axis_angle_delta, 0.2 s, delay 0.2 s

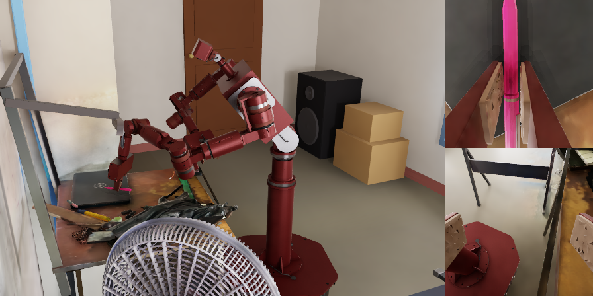R 358 65 113, -40 73 -56, 89 44 -6, 74. L 763 218 55, 23 -9 -97, -34 -94 1, 10. Base. Head 0 63. Camera 482 2013 876, -9 -94 -34, -100 9 0

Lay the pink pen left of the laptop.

right position: 0.0 0.0 0.0; rotation: 0.80 0.16 0.57 0.1
left position: 2.1 8.9 -0.4; rotation: 0.01 -0.03 1.00 22.9; gripper: 0.0
base: 0.0 0.0 0.0
head: 0.0 -0.1
